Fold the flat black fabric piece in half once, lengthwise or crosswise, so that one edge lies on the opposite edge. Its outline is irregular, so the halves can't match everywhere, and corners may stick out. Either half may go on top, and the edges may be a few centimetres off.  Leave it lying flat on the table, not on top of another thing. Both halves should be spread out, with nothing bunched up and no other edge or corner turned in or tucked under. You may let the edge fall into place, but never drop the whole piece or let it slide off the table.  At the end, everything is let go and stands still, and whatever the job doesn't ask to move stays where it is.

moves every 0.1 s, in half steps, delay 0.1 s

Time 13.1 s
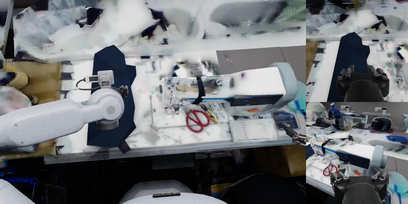C568 R614685308463557574589500545090e623658166 L463705345495581558600499509045e390614266

hold
hold
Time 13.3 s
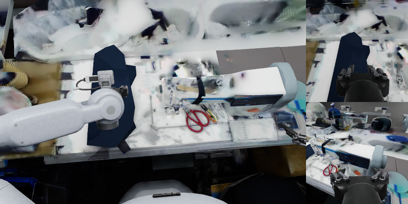C568 R614685308463557574589500545090e623658166 L463705345495581558600499509045e390614266

hold
hold
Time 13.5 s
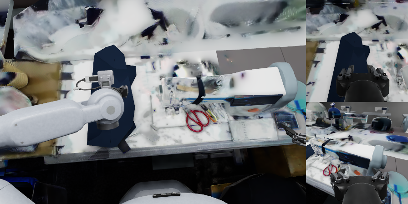C568 R614685308463557574589500545090e623658166 L463705345495581558600499509045e390614266

hold
hold
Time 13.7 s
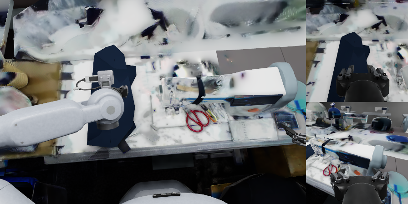C568 R614685308463557574589500545090e623658166 L463705345495581558600499509045e390614266

done
